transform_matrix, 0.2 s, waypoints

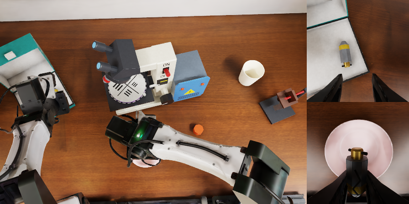R 178 56 95, 9 2 -100, -5 -100 -3, 24. L 356 340 104, 60 7 -80, 18 -98 5, 42. Camera 24 44 888, 37 -3 -93, -4 -100 1
right matrix: 0.995 -0.055 0.086 0.178 -0.057 -0.998 0.020 0.056 0.085 -0.025 -0.996 0.095; gripper: 0.024
left matrix: 0.777 0.184 0.602 0.356 0.177 -0.982 0.071 0.340 0.604 0.051 -0.795 0.104; gripper: 0.042

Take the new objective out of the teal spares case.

right matrix: 0.994 -0.048 0.098 0.178 -0.050 -0.999 0.019 0.057 0.097 -0.024 -0.995 0.095; gripper: 0.014
left matrix: 0.772 0.355 0.528 0.352 0.295 -0.935 0.197 0.357 0.564 0.003 -0.826 0.084
